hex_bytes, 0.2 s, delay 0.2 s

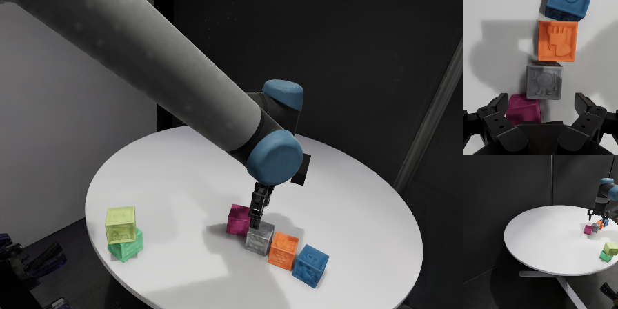R 109 423 518, -1 100 0, -34 0 -94, 85. Camera 515, 5 47 88, 99 -10 0

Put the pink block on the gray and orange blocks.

7847AD8058168007A5000
